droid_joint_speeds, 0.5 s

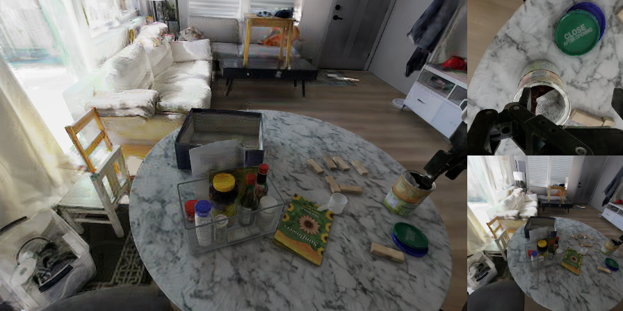R joints -14 -8 -23 -146 -3 140 -15, 360 -267 173, 0 1 -100, 35 94 1, 87. Camera 374 431 566, 59 -51 -62, -62 -78 5

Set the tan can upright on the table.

[-0.01, 0.07, -0.04, 0.05, 0.04, 0.02, -0.09, 0.01]
